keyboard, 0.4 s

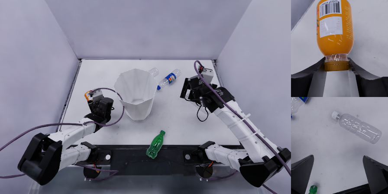R 253 618 380, 22 69 69, 96 -1 -29, 93. L -304 755 390, -55 40 74, 83 19 52, 38. Camera 854, 0 86 51, 100 0 0

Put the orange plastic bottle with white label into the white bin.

L> d1 r4 e1 x38
